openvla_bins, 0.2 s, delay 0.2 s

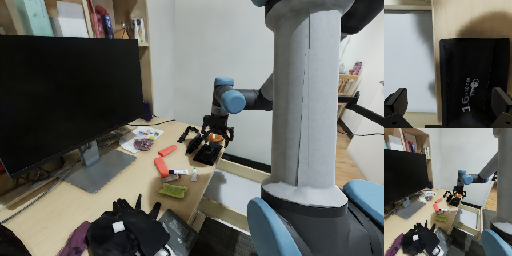R 112 73 829, -5 89 45, -91 -23 35, 85. Camera 533, 6 -89 -46

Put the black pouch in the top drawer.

128 128 128 128 128 128 254
